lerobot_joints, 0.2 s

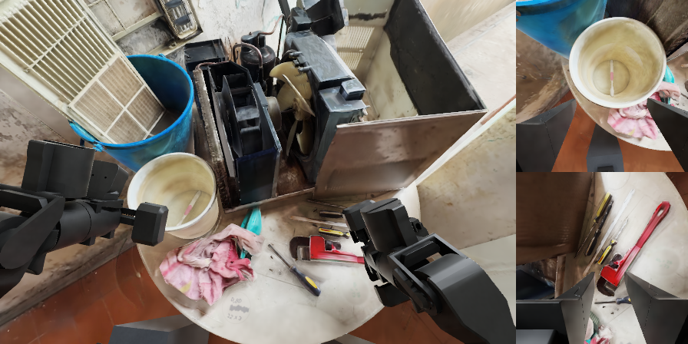R joints 28 79 70 -59 12 89, 289 -189 181, 42 -2 -91, -81 -46 -36, 35. L joints -7 76 88 -76 -1 -1, 287 272 272, 43 -4 -90, -10 -99 -1, 85. Camera 158 24 728, 45 4 -89, 9 -100 0
{"right_j1.pos": 28.3, "right_j2.pos": 79.0, "right_j3.pos": 69.8, "right_j4.pos": -59.0, "right_j5.pos": 12.2, "right_j6.pos": 88.8, "right_grip.pos": 40, "left_j1.pos": -7.1, "left_j2.pos": 76.5, "left_j3.pos": 88.4, "left_j4.pos": -76.3, "left_j5.pos": -0.8, "left_j6.pos": -0.9, "left_grip.pos": 99}

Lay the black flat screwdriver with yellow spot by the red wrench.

{"right_j1.pos": 34.7, "right_j2.pos": 86.6, "right_j3.pos": 69.8, "right_j4.pos": -61.1, "right_j5.pos": 8.8, "right_j6.pos": 119.6, "right_grip.pos": 41, "left_j1.pos": -3.6, "left_j2.pos": 68.5, "left_j3.pos": 84.6, "left_j4.pos": -74.4, "left_j5.pos": 0.9, "left_j6.pos": 1.5, "left_grip.pos": 100}
